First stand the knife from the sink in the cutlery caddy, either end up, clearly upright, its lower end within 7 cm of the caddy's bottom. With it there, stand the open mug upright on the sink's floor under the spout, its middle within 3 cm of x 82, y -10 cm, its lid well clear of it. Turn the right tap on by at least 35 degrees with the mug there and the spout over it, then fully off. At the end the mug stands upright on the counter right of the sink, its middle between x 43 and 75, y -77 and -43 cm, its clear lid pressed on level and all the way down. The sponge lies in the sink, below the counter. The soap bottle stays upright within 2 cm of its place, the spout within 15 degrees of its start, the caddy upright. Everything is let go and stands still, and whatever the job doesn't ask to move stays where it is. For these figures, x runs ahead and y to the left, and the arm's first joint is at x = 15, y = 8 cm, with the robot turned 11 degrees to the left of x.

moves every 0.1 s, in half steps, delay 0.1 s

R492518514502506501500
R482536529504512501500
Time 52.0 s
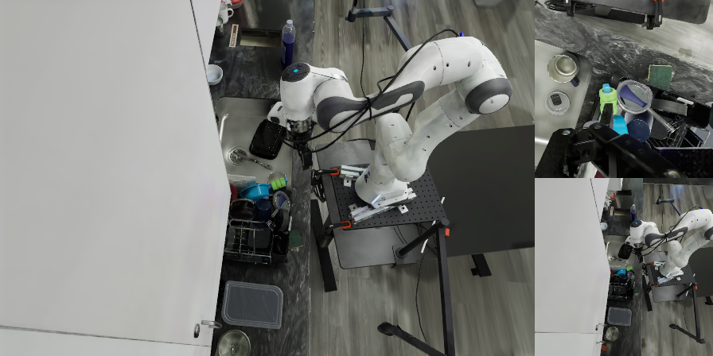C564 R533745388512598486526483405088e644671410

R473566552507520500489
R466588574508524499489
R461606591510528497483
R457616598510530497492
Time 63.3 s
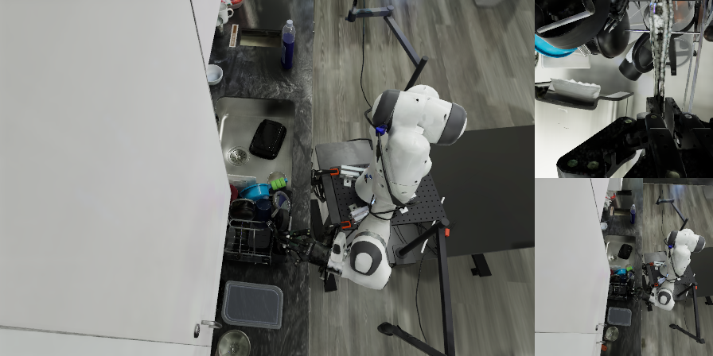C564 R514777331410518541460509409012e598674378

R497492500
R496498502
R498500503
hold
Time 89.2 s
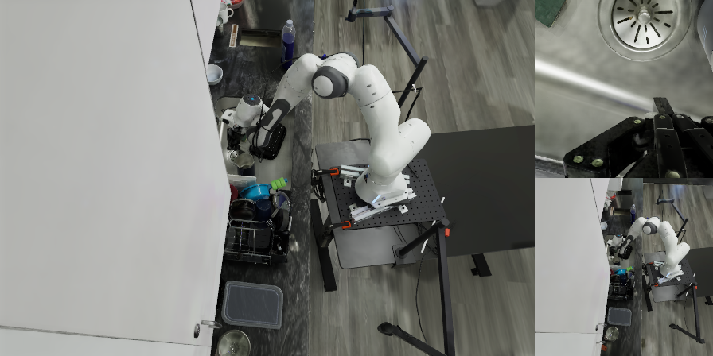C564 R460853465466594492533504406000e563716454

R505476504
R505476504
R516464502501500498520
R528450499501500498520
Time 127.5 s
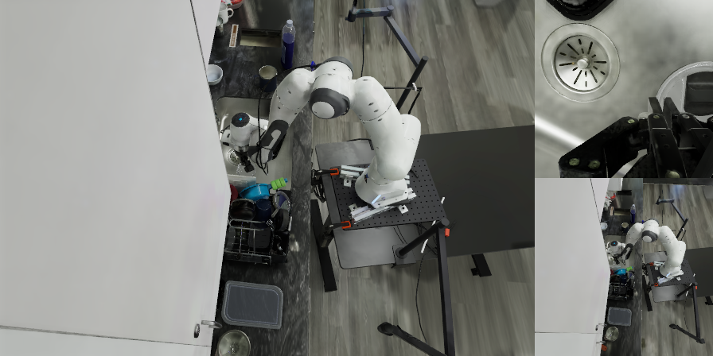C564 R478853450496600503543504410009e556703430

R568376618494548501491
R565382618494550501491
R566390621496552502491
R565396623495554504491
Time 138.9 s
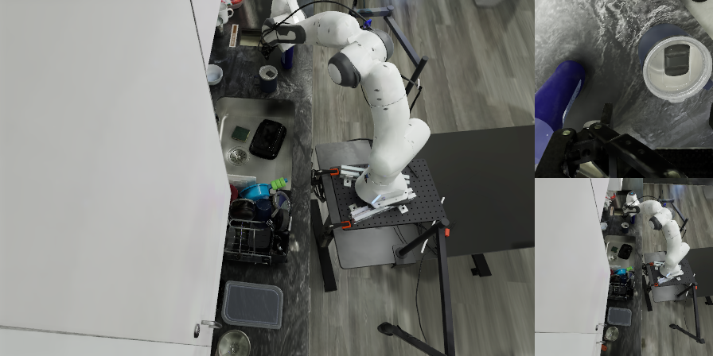C564 R514797560491599512423500436088e578697453

done
